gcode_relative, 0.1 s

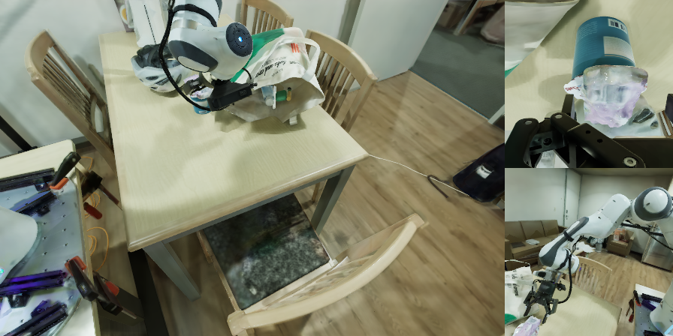R 569 303 113, -10 70 -71, -99 -14 0, 87. Camera 361 -421 590, 31 55 -78, 87 -49 0

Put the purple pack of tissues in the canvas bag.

G91 G1 X-0.4 Y2.0 Z-1.7 A0.0 B0.1 C0.2 S86.8
